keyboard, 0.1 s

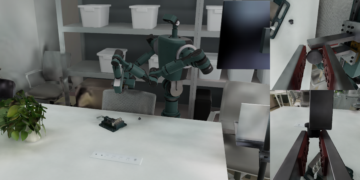R -91 638 1712, -10 22 -97, -100 -4 9, 11. L -98 619 1694, 7 83 55, 9 -56 82, 18. Camera 870, 0 34 94, 100 0 0

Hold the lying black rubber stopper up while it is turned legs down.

R> z15 L> x6
